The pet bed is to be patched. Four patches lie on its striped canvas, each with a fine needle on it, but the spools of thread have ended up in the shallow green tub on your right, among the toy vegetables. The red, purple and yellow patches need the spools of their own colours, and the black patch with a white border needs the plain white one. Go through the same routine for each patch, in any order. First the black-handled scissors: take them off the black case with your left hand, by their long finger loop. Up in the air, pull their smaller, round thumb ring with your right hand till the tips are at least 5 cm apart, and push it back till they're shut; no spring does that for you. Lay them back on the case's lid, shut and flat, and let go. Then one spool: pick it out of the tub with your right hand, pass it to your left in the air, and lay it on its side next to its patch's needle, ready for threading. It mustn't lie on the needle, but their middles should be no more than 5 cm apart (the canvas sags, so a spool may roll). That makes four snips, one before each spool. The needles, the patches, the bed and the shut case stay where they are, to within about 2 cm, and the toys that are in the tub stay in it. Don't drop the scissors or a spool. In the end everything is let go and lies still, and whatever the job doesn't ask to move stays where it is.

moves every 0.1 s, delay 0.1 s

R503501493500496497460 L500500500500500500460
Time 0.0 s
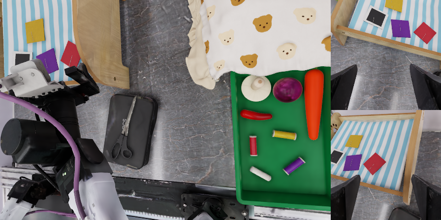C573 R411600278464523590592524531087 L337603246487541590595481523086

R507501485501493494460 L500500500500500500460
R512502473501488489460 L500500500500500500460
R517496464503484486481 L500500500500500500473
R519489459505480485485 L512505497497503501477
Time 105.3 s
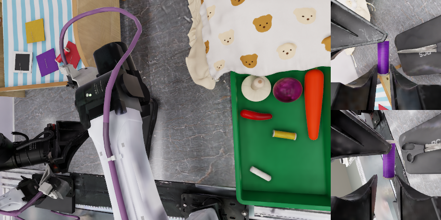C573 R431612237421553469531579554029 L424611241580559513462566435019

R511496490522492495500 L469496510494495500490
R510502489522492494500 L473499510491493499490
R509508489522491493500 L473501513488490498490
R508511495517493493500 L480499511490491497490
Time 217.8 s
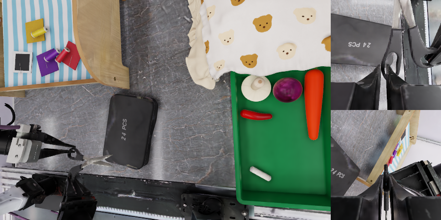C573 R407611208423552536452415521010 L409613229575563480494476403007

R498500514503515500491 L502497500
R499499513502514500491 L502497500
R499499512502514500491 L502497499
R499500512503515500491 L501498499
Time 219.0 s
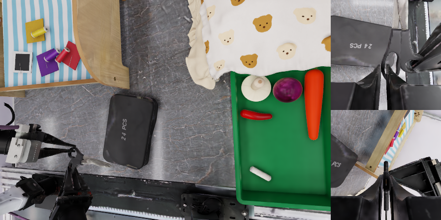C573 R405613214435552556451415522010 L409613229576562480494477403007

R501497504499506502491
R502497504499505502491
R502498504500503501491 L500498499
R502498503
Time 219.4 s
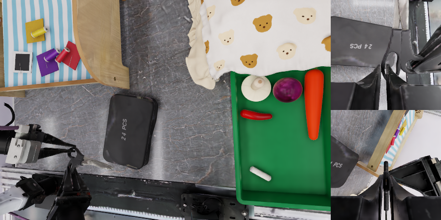C573 R405613214436551558454415525010 L409613229576562480493477403007

R502498502
R502499502
R502499501
R501500501
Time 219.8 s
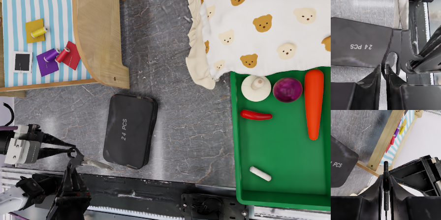C573 R405612214437551558454415525010 L409613229576561480493477403007

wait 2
R501500501500500500528
R501500501500500500528
R501500501501500499525 L499501498
R497495500 L497507500
R495494500502498502500 L496509500500499504493
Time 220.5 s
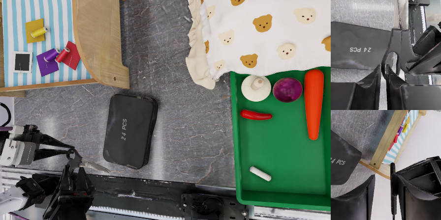C573 R406614215439553559453416527037 L410610229578559479491477403007

R495495500502498502500 L497509500500499504493
R495495499502498502500 L497509501500499503493
R495495499501498502500 L497508501500499503493
R496495499 L497508502500499503493
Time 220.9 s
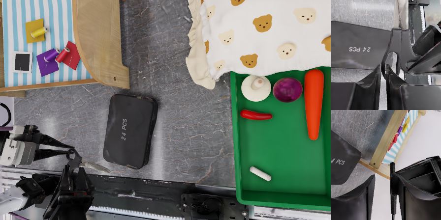C573 R406614215439553559453416526037 L410610228578559479492476403007

R504491491 L498507501
R512486482500500501500 L498506502
R527485479499503498500 L499505501
R541485479498506496500 L499503501
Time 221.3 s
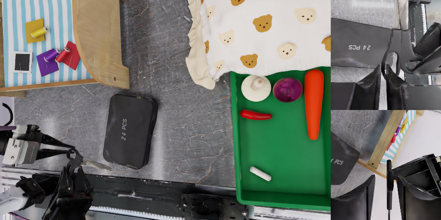C573 R406612213438552559453415524037 L409612228577561479493476403007

R541487488497508496500
R545491498496511494500 L501503500500498501493
R548496505495513492500 L502505500500495502493
R554500508495515490500 L502506500500492503493
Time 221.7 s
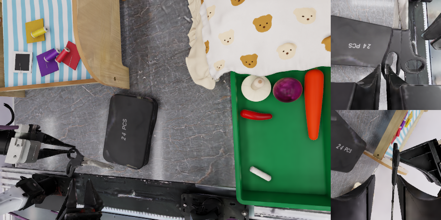C573 R416610208443556561450418528037 L409613229576562480494475403007

R557502509495515489500 L503506501501489504493
R559502510495515489500 L505503501502487503493
R559503511495516489500 L505503502503485504493
R548500510496513491500 L505501504503487502493
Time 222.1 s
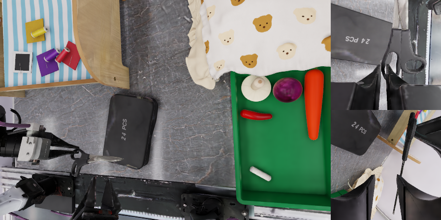C573 R430613209456564563445425537037 L409618227573567485505473404007

R548501510495514492500 L505503505503486503493
R549501509494514492500 L506504506503485503493
R554502510493515491500 L506507505503483504493
R543501506494511493500 L506503506503486503493
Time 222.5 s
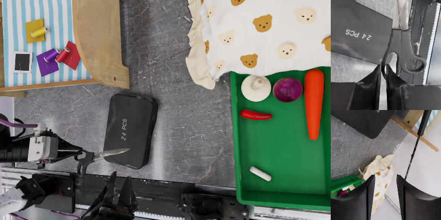C573 R442614213470569566444431547037 L409621226570571493518473405007

R543503503492511493500 L506502507503485503493
R545506502489511493500 L506502509504483503493
R550508503488513493500 L506505507503482504493
R555509502486514493500 L505507506503480504493
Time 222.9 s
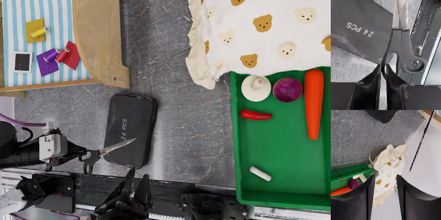C573 R452615215479573565446436555037 L409624226566575500530474408007

R555511500485514493500 L506506507504479504493
R553513498485512492500 L506506508504479504493
R552515497484511491500 L506505509504479504493
R551517495482510492500 L506506510504477505493
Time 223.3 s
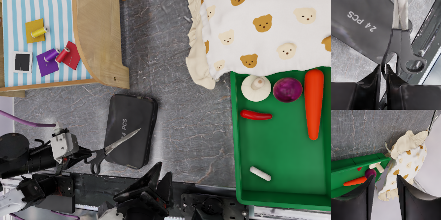C573 R468617218493581558459444572037 L409630224557582510548477415007

R546517494483508492500 L506506510504479504493
R545518491481509495500 L506510509504477506493
R543518488480508498500 L506514509503476507493
R534517488482506499500 L506513509503479506493
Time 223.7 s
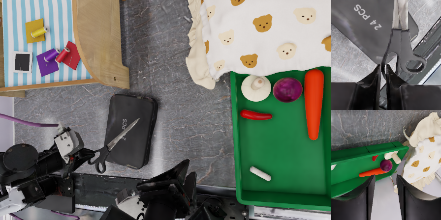C573 R483620219503587549472454584037 L410632223548585520563482424007

R533517486482506502500 L505514509503477506493
R530518484481505505500 L505514509503475507493
R536520484480510508500 L505517507503472509493
R536521483479511510500 L505519506503471510493
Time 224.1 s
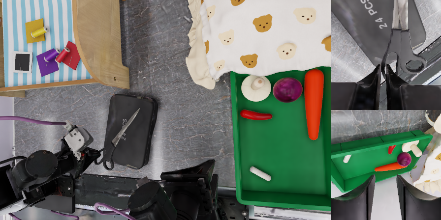C573 R496623218509592537489463592037 L410638222536589527577488437007

R528522483480509514500 L504517507504472509493
R523522483482508516500 L505512510505473507493
R518520483487509519500 L506511512506478504493
R514517483491510521500 L505513512506483502493
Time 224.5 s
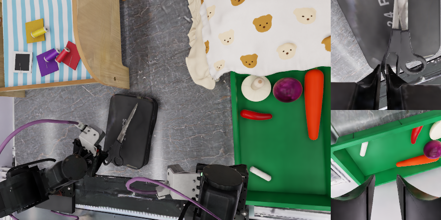C573 R511628215507597522514477596037 L410647220518593531590497456007

R512516484494511522500 L505514511506489501493
R510515485495512523500 L505515511506493500493
R509517486496513523500 L504515510506496500493
R509517487497515523500 L503514509506497500493
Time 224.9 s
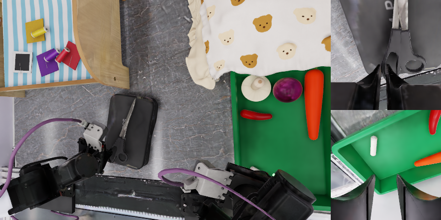C573 R521634211495599516535487593037 L411652221513593533594499465007

R501510493500509518500 L503507509506498499493
R499509495501508515500 L504502509506498499493
R497508497502506512500 L503500508505498500493
R498510496501508513500 L502500507505498500493
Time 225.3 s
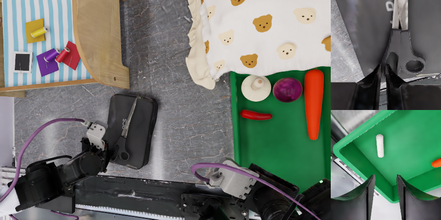C573 R526639208484598515549495587037 L411655221513593534594499466007

R495509496500506511500 L502500507505498501493
R491509498500504511500 L502500507505499501493
R488509498500503510500 L501500507504499501493
R488510497500503510500 L501499505503499500493
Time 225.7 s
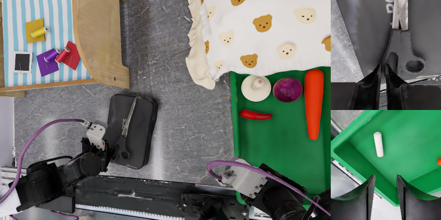C573 R529642207481597516555497584037 L411655222513592536594500467007

R487510496500503510500 L501498504
R487507497500502509500 L501498502
R486507498500502509500
R485508499500501508500
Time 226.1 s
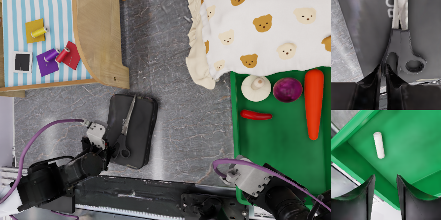C573 R530645206480597516557498582037 L411655223512592538595501468007

R485507499500501508500
R485504498500501508500
R485501499501501508500
R484500498500501508500
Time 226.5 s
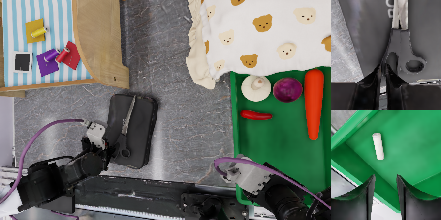C573 R530647206480597516557498582037 L411655223512592538595501468007

R483500498500501509500
R483500498500501509500
R484500497500501508500
R486500496499501507500
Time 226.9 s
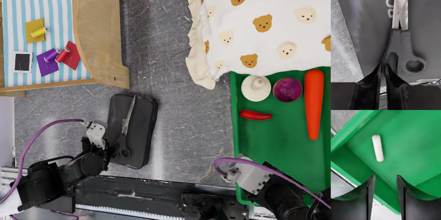C573 R530647207479596517557498582037 L411655223512592538595501468007

R490500496499500505500
R494499497499500503500
R497500498
hold
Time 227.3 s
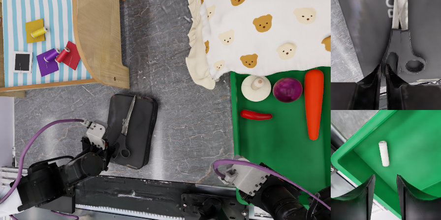C573 R526647206473595517558502582037 L411655223512592538595501468007

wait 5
R502500501
R502500501
R502500501
R503507501497500501500 L501500500500500500514
R505514501495499502500 L501500500500500500507
R506523501493499503500 L501500500500500500506
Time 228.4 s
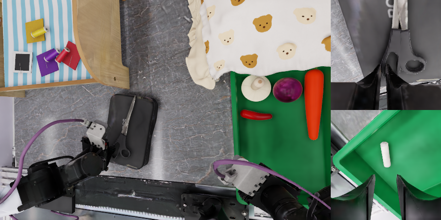C573 R526647206472595517558503582037 L411655223512592538595501468007

R508527500493500502500
R508527501494500500500 L500494500
R510525502496500499500 L500489500
R508522502498500497500 L499477502
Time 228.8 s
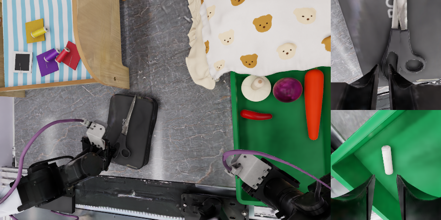C573 R526656205465593510556512582037 L411654223512592538595501468014

R507519501499501497500 L496467502
R505514500499501496500 L493462502
R505510501499501497500 L490464502
R505508501499500497500 L487472500498501504500
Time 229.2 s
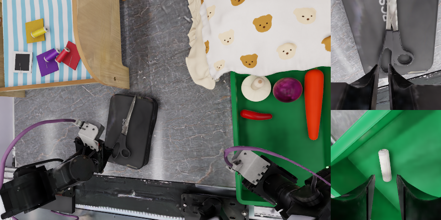C573 R527661205465593509556513582037 L413646224515591540595498468014

R504507500 L486481500497501505500
R502505499 L485486500497501505500
R502504499 L487488500498501505500
R502503499 L489489500499502504500
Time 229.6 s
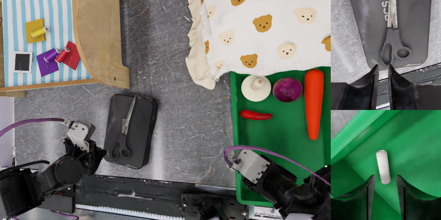C573 R527663206466594509556512582037 L412638225515591539595498469014

R502503499 L490489501499502503500
R502503499 L491490501499502503500
R501503498 L491490502499502503500
R501503499 L492489502499501503500
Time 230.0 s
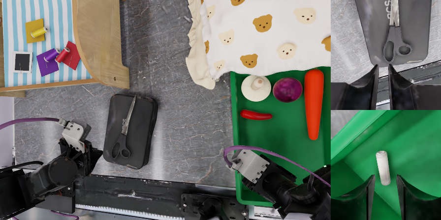C573 R527664206466594510556512582037 L411635225514591539595499468014

R501502498 L492493502499501503500
R502501499 L493496501499501503500
R502501499 L493499501499502503500
R502501499 L493500501499502502500
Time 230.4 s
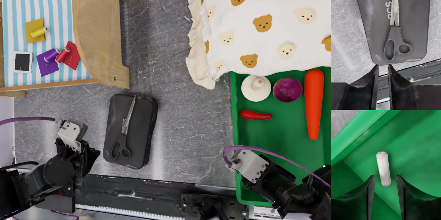C573 R527664205466594510556512582037 L411632225514591539595499469014

R502501499 L494500501
L495500501
L495500501
L497500500
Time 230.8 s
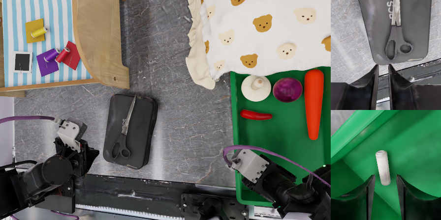C573 R528664205467594509556512582037 L410632226514591538595499468014

L498500500
L499500499
hold
hold
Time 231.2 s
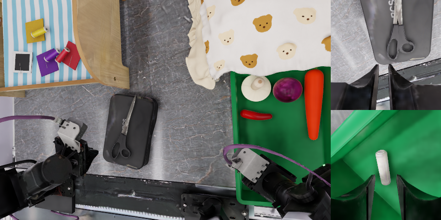C573 R528664205468594508557512581037 L409632226513592538594500467014

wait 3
R500500500500500500471 L500501500500499500522
R500500500500500500471 L500501500500499500522
R500500500500500500480 L500501500500499500516
R500500500500500500493
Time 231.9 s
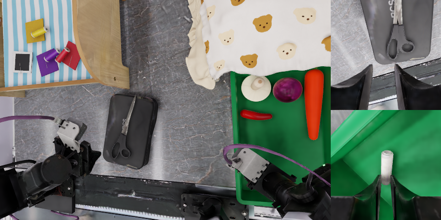C573 R528664205468594508557512581016 L409632226513592538594500467035

R500500500500500500493
R499500500500500500493
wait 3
R500494501 L501499501503504500500
R500489501 L501497502505508500500
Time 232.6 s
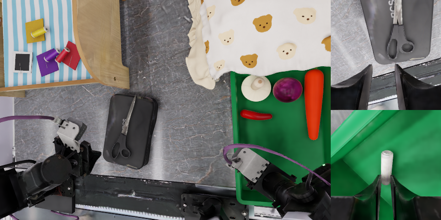C573 R528664205468594508557513581016 L409632226513592538594500467036

R500475502 L502494504508515500500
R500461502501501501490 L502492507511520500500
R499449505502503501490 L503493507513522500500
R495443505503505503490 L504494508513523501500
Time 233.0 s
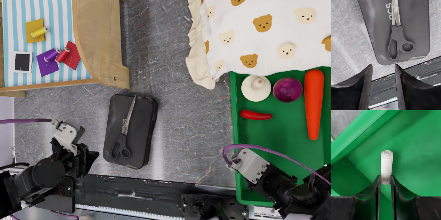C573 R528660205468594508557513582016 L409630226518590540591500458036

R488447503502506505490 L505495508513521501500
R476452505501508509490 L506495509513521501500
R468455507500510511490 L507495509513522501500
R466460509500510511490 L507495508512521500500
